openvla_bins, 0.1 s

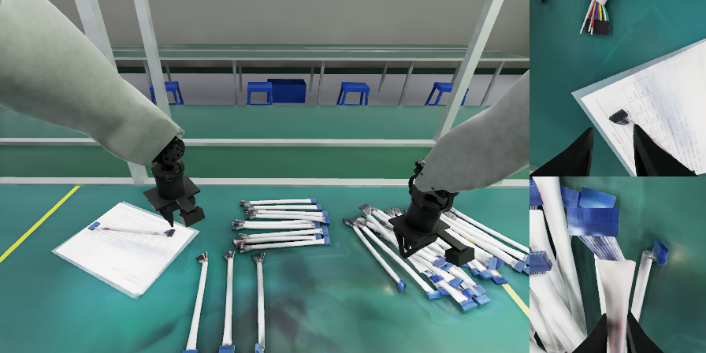R 322 171 594, 1 84 55, -92 22 -32, 14. L -211 102 629, -8 78 62, -75 36 -55, 31. Base. Camera 532, 0 -84 -54

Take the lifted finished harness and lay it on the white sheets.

128 126 127 128 128 128 0 128 127 128 128 128 128 91 128 128 128
